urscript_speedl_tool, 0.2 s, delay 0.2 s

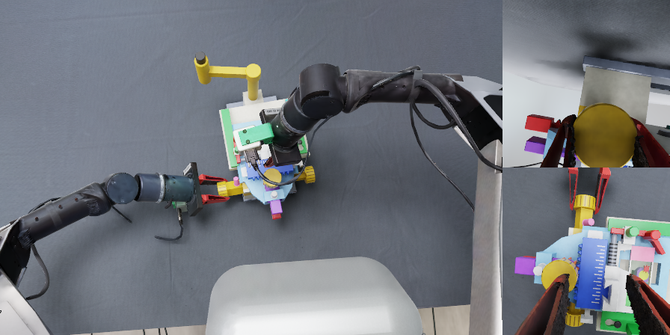R 32 818 252, -34 93 -13, -26 4 96, 39. L -62 969 211, 86 50 8, -18 15 97, 38. Camera 1035, 0 97 26, 100 0 0

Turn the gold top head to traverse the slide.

speedl(in_tool([-0.018, -0.048, 0.009, -0.02, -0.12, 0.00]), a=5) # right
rq_move(156) # right
speedl(in_tool([0.000, 0.000, 0.000, 0.00, 0.00, 0.00]), a=5) # left
rq_move(177) # left
